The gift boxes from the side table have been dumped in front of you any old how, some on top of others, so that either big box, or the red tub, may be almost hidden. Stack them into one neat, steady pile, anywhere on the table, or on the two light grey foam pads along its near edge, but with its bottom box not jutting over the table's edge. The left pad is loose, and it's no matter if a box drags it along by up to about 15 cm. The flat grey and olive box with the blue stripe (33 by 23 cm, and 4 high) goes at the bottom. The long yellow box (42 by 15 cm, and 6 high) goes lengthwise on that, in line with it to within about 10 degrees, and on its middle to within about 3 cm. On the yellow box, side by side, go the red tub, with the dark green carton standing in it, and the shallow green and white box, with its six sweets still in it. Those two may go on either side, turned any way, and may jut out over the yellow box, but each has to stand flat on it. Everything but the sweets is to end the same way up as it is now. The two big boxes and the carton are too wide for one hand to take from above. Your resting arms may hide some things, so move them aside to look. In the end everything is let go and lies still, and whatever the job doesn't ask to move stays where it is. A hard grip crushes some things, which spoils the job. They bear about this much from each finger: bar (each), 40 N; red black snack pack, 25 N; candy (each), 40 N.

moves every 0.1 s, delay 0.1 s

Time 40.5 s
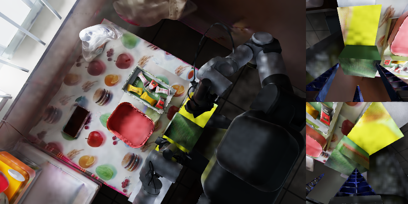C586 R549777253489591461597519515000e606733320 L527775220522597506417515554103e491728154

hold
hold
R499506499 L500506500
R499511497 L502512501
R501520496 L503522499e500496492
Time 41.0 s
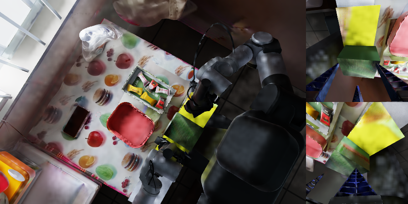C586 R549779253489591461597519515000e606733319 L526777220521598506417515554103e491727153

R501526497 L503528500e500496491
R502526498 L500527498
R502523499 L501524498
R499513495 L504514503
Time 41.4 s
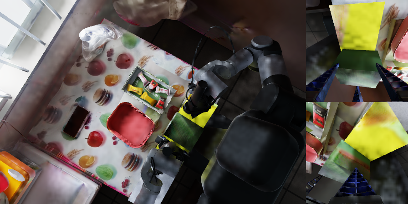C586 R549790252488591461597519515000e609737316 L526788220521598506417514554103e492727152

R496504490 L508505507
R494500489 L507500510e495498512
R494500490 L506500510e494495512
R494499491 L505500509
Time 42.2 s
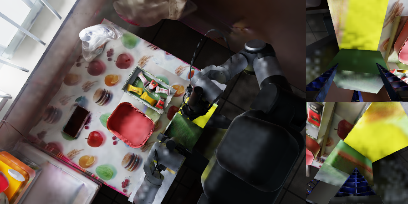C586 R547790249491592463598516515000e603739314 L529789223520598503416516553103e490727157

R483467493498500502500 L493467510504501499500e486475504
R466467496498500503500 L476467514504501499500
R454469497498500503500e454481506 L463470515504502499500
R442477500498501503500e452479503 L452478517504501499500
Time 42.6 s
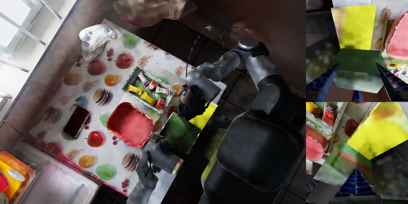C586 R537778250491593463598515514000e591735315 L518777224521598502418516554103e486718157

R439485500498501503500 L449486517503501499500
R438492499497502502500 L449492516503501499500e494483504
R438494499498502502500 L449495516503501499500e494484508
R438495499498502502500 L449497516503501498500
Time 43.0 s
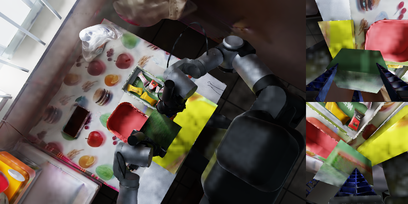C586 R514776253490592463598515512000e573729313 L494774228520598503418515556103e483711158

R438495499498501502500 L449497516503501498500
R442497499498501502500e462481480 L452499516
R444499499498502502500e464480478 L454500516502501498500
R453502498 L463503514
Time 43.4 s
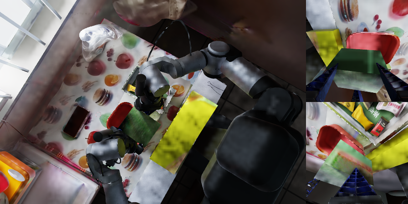C586 R491776256489592463598516511000e558723305 L471775231520598503419515557103e482708165

R461503496 L471505513e498492525
R474506495 L484507512502502499500e499494519
R483506494 L493507511
R492503493 L502504510
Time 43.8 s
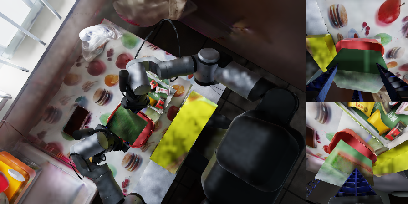C586 R481779257488592463598516510000e551719299 L461778232520598503419515557103e481706173

R495498492 L505500509
R496496492 L506498509
R496496492 L506498509
R496496492 L506498509
R496496492 L506498509
R496496492 L506498509
R496496492 L507498509
R496496492 L507498509
R496496492 L507498509
R496496492 L507498509
R496496491 L507498509
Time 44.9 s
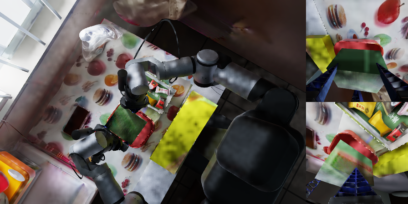C586 R480780258488592463598516509000e550719297 L460779232521598503419515557103e482707174

R496496491 L507498509
R497503491 L507504508
R498509490 L508511507
R499519490 L509520507
R498524491 L508525508
R498523491 L509524508
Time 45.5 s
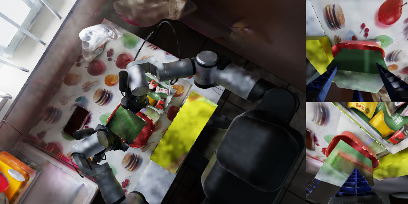C586 R480787257488592463598517510000e550721296 L460785232520598503419515557103e482709174

R497520492 L508521508
R497516492 L508517509
R497513492 L508515509
R497508491 L508510509
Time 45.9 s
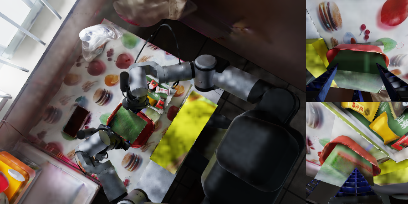C586 R480796257488592463598516510000e550724294 L460794232520598503419515557103e483713175

R497504491 L508506508
R500500496 L504502504
R503498500 L501500500
R506498506 L498500495
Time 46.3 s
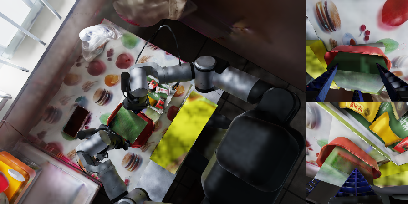C586 R480798257488592463598517510000e551724294 L460796232521598504420515558103e484714175

R508499510e508499515 L494500490
R510500514502495500514e505495512 L495492492
R510502518505491500506 L499483497
R513500524507486501500 L503473501
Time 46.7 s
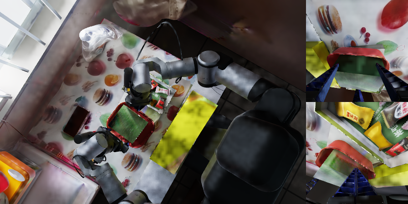C586 R484797262489592463597518515006e554724299 L459794229522597505420515558103e483713173

R517501533509482501500 L506468501500500501500
R519500538511479501509 L522474501499500504475
R520500540511478501509 L537482500499501507475
R521500541511478502510 L547496499498503507463
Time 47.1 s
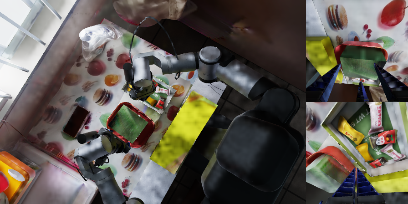C586 R491797276496596474589516544009e554720302 L465783229518598504418512556087e482709167

R521500540512478502506 L549504498498503508475
R521502538511478501508 L547508497498503507469
R521503537511478501506 L543507497498503506480
R519504532509482501506 L534506498499502505478
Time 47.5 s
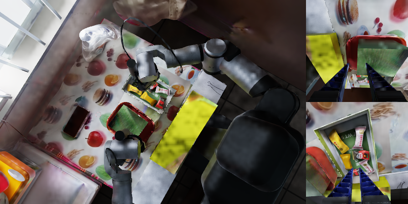C586 R499797293499599489569508572020e558718309 L483784228506600501418505556044e483710160

R516505526507485500500 L529505498499502504486
R512507518505489500500 L522504499499501502487
R508507512504492500500 L517503499499502501493
R505505505502496500500 L508502499
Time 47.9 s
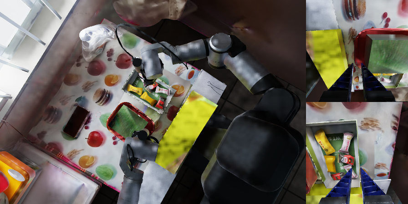C586 R504799304499600500552501585024e563717314 L493786228501600499418501557021e483711160

R502502501 L504501499
hold
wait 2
R502505500 L501508499
R502508499500501500500 L500516498
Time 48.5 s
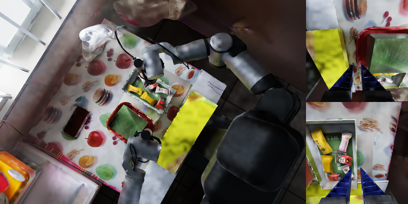C586 R505800305499600500552500586024e564717314 L494786228500600499418501558020e483712161

R502513499 L501528499
R501517499 L500535499
R502516500 L502533498
R502513499 L502527499
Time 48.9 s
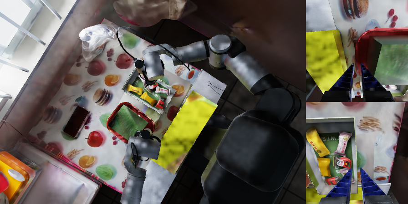C586 R505805305499600500552500585024e564719313 L494797227500600499419501558020e485717160

R501511499 L501521500
R501510499 L501518500
R501505500500500499476 L500510500500500500480
R501502499500500499476 L501504500500500500480
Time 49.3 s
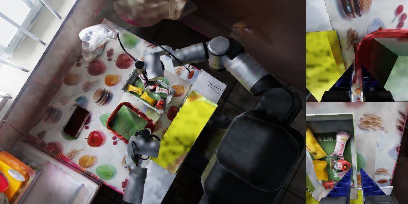C586 R505809304499600500553500585018e564721312 L494805227500600499418501558014e486721161

R500500499500500500490 L500501501500500500492
hold
hold
hold
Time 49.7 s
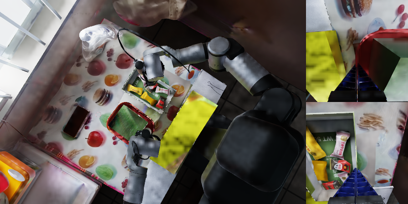C586 R505809304499600500553500585003e564721312 L494806227500600499418501558004e486721160

R501494502 L499493498
R502488503 L498486496
R506482513 L490481485e499491482
R509479522 L483478476e500487471
R517485537500498500498 L476487460500498501497
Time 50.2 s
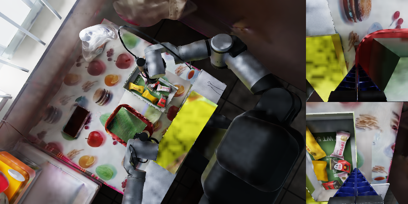C586 R508804308500600500553500585003e566719315 L492801223501600498419502558004e486718156

R524493544 L471494452
R529502550500499500498 L469501447500497500497
R527506550e526502513 L469503448501497500497
R527511549500499500498e520505508 L468509448
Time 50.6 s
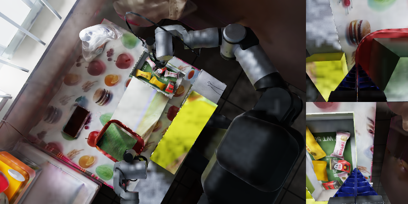C586 R519803330499600500549500587003e576716322 L478799200501600499417501556004e490710138

R526514547 L469512449500497501497e515491473
R520519536 L475517459499497500497e512501482
R514522526 L481522468499497500497
R507520513499500500498 L488520484
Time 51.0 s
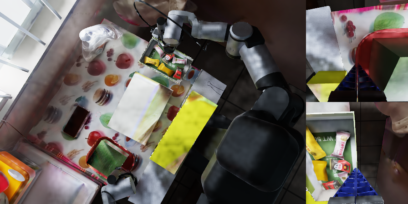C586 R528810345499600501548500588003e580718323 L468807183501600499416501554004e494707129

R504517506 L495518492
R501510501 L498509499
R501503500 L499502499
L498499501
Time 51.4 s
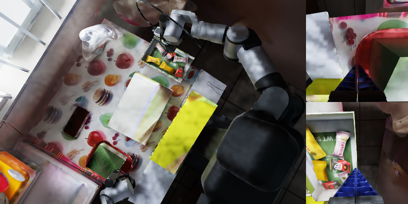C586 R529815347500600500548500588003e579720322 L467811180501600498415502553004e495710129

L498499501
L498499501
L499499501
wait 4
R499504499 L499504501
R499508498 L499508501
R500510498500499500498 L500509501
R501510499 L500508500
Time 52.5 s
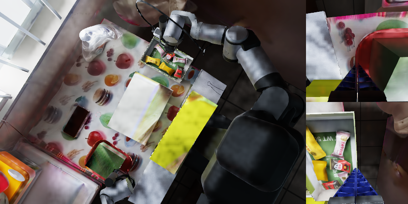C586 R528817346499600500548501588003e578721321 L466813181500600499415501553004e495711130

R501508500 L501508500
R501506500 L501507500
R501503501501500500522 L502505500500499500517
R500501500501500500522 L501502499500499500517
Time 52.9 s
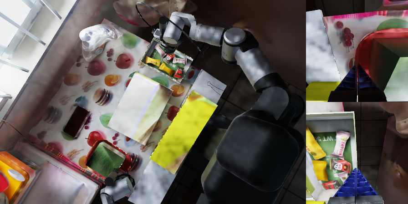C586 R528819346499600500547501588009e577722320 L465815181500600499415500553007e495712130

R502501500500500499515 L503502499500500499512
R502501501 L503502499
L502501499
L502501499
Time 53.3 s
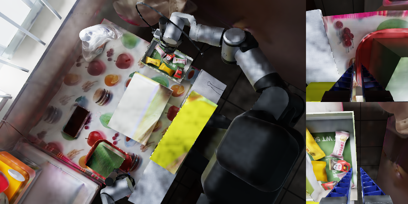C586 R528819346499600500548500588024e577722320 L466815181500600499415500553019e495712130

L501501499
R500492500 L501496499
R500483500 L502491500
R506476493500506500500 L501487500
R511474483499513500500 L500486501
